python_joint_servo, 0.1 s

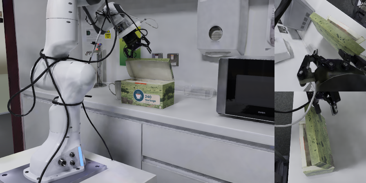R joints 15 4 8 -104 -38 108 -10, 604 102 237, 27 -52 -81, -62 55 -56, 88. Camera -584 -825 321, 76 63 -18, 64 -77 0
arm.servo_j([0.255, 0.071, 0.140, -1.823, -0.656, 1.886, -0.176])
arm.gripper.move(0.088)

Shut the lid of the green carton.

arm.servo_j([0.203, -0.014, 0.115, -1.940, -0.496, 2.017, -0.434])
arm.gripper.move(0.087)
